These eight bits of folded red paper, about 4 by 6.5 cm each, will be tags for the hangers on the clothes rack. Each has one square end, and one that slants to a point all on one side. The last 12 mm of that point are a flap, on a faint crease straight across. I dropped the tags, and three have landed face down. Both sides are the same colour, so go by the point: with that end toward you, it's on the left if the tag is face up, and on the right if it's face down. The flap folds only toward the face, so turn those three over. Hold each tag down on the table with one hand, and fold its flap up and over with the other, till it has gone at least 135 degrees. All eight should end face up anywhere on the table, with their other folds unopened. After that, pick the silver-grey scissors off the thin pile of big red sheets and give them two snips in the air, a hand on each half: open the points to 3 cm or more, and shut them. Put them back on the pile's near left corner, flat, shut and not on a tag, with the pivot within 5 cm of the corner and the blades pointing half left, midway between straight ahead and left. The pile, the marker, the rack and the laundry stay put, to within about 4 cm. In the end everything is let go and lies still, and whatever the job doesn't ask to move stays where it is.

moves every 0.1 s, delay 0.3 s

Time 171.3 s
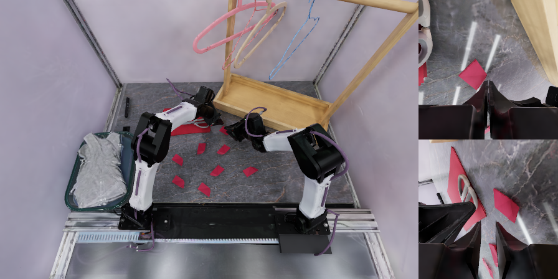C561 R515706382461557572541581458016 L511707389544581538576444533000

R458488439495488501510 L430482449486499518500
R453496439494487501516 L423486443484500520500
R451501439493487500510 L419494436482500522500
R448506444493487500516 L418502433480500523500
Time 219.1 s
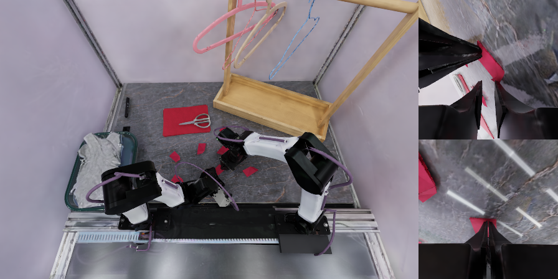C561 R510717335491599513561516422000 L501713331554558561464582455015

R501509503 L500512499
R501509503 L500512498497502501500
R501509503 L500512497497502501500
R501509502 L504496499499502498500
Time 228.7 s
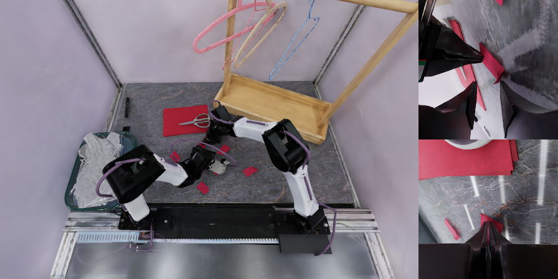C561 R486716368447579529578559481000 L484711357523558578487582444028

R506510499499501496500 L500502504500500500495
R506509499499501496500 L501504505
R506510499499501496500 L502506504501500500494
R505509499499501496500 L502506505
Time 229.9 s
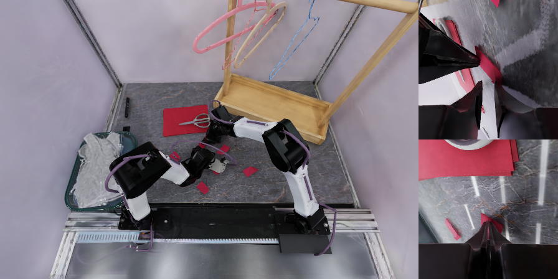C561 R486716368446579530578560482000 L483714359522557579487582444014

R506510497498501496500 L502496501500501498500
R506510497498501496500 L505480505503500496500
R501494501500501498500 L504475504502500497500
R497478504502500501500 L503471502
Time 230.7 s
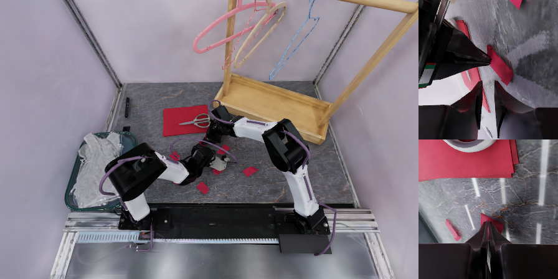C561 R486716368446579530578560482000 L484709360523555580489583446014

R500473500 L500495499
R499473500 L502493500
R499473500 L502491501
R499473500 L502491501
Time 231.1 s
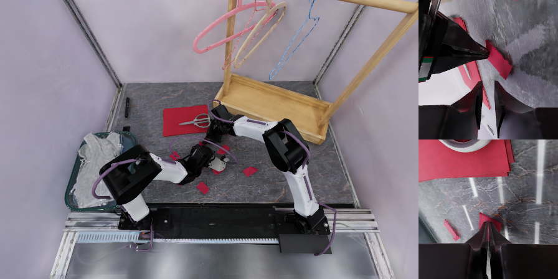C561 R486715368449581529579558480000 L483709359522559578486581443014

R498473500 L502492501
R495474502502499503500 L502493501
R491475505504499505500 L501497500
R489480507504499506500
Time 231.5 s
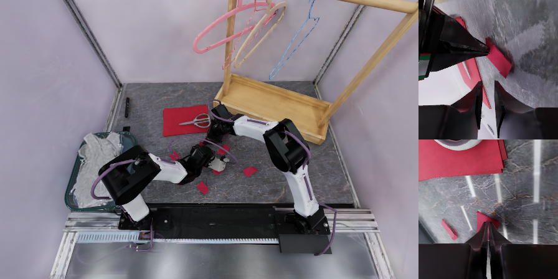C561 R488715368451582529581555479000 L483709359522559578486581443014

R491488504503499505500
R493496503502499504500
R495500502501499503500
R496500502
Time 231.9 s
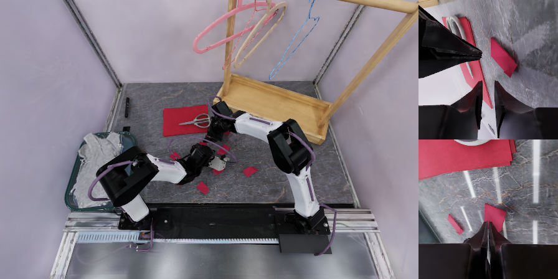C561 R488710368452582530581555479000 L483707359523557579487582444014

R497501501
R499502501
R500503500
R501504499
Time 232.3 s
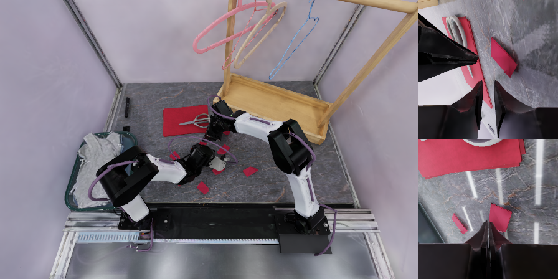C561 R487708368450581530580557480000 L483707359523557579487582444014

R502504499
R502505499
R502505499
R502505499
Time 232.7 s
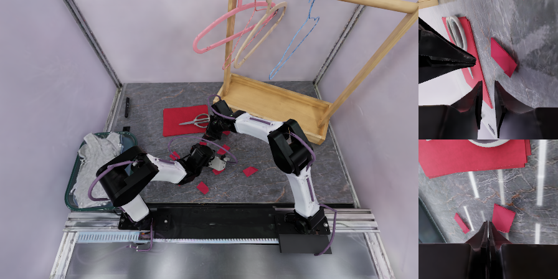C561 R486708369448580531579558481000 L483707359523557579487582444014

R518498497499498496500 L506491487500507500513
R533491495498497492500 L511483475500513500513
R559490490497493487500 L526478470500524500532
R580487486496492483500 L540484468499533503523
R583496485496491483500 L549504481497533506525
R575507482496491483500 L554520492497531508510
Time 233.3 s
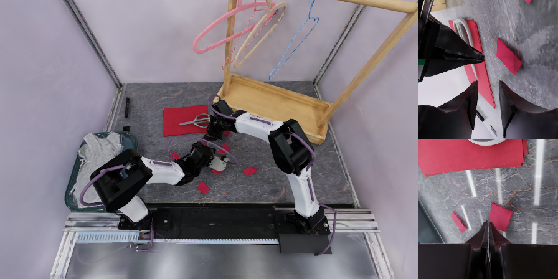C561 R489708368450581530581556483000 L486701357529555579487583446030

R548518480495491487500 L543524500497522507506
R528523480495493490500 L531524503499515505500
R513517484496495494500 L518518502500509502500
R509514488497497496500 L512514503501506501500
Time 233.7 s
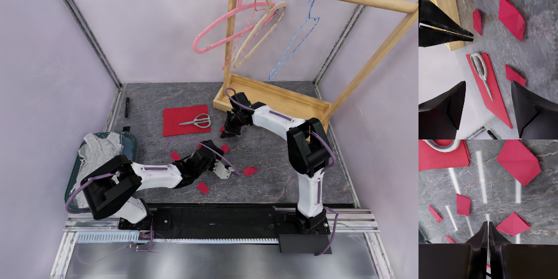C561 R511705369458587528588546487000 L499699353548556568473583451058

R507512491498499496500 L509509503501504500500
R506510492498499497500 L508506503502503500500
R505508494498500497500 L507504502502503500500
R505506495498500497500 L506505502
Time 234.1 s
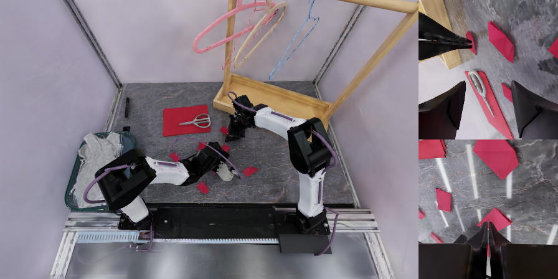C561 R514708366461589524590542490000 L504704353552558562467581452058

R505506495498500497500 L504506501
R505506495498500497500 L504507501
R504506495498500497500 L503507500
R504506495 L502503500
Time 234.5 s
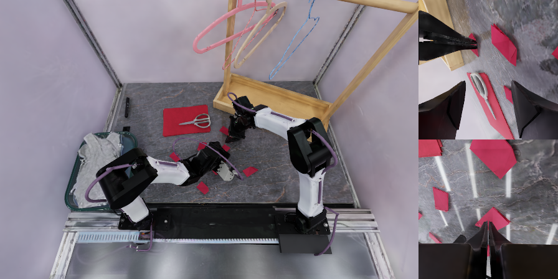C561 R515709366461589524590542490000 L505703353554557563467582454058

R503506494 L502500501
R503505495 L501498501
R502504495
R501502497
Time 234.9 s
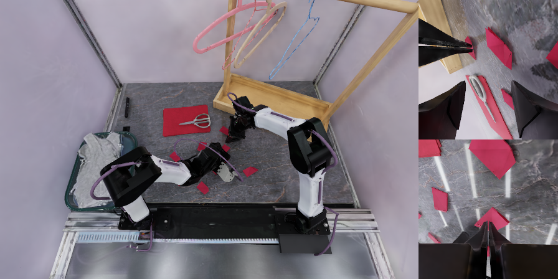C561 R515709365462589524590541490000 L505705353554558562465582454058

R500502498
hold
hold
hold
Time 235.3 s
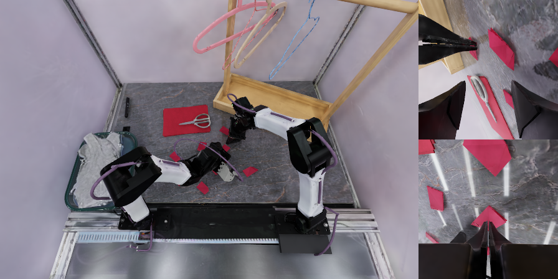C561 R515710364463590522591540490000 L506705354554557562465582455058

hold
R501503501 L501506501
R501505501 L501512502
R501506501 L502517502
R501506501 L502518502
R500504503 L503513503
R499503504 L504509505
